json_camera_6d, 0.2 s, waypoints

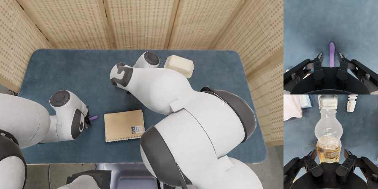R -71 -55 911, -34 28 90, -27 88 -38, 82. L -293 138 837, -2 38 92, -40 -85 34, 46. Camera 857, 2 -38 -92
{"right": {"position": [-0.071, -0.055, 0.911], "rotation": [0.900, 0.374, 0.224, -0.273, 0.884, -0.380], "gripper": 0.082}, "left": {"position": [-0.293, 0.138, 0.837], "rotation": [-0.917, 0.361, -0.170, -0.399, -0.851, 0.342], "gripper": 0.046}}

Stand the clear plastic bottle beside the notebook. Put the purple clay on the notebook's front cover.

{"right": {"position": [-0.073, -0.057, 0.917], "rotation": [0.898, 0.374, 0.229, -0.273, 0.885, -0.376], "gripper": 0.082}, "left": {"position": [-0.293, 0.135, 0.845], "rotation": [-0.918, 0.357, -0.173, -0.396, -0.850, 0.348], "gripper": 0.046}}
